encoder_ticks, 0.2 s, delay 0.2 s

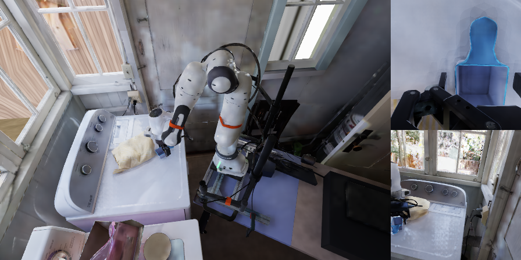R joints 0 -1 20 -160 -1 160 -41, 357 135 29, 0 0 -100, -88 48 0, 84. Camera -124 664 1041, 29 -58 -76, -90 -44 0
2051,2035,2279,230,2041,3866,1578,84

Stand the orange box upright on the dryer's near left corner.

2059,1979,2283,231,2093,3811,1542,83
